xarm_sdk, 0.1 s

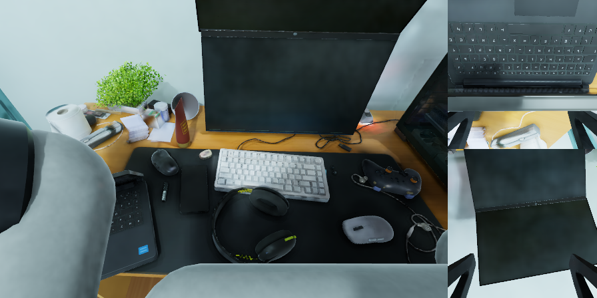R 243 -249 421, 92 14 -36, -10 99 13, 89. L 314 403 183, 11 5 -99, -37 93 1, 89. Base. Camera 64 59 533, 72 0 -70, 0 -100 0
right.set_servo_cartesian([243.4, -249.5, 420.9, 160.1, 67.2, 167.3])
right.set_gripper_position(845)
left.set_servo_cartesian([313.5, 403.2, 183.4, 179.5, 6.9, -158.3])
left.set_gripper_position(839)
base.move(0.0, 0.0, 0.0)

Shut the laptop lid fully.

right.set_gripper_position(843)
left.set_servo_cartesian([292.9, 394.7, 162.2, 179.6, 6.7, -158.2])
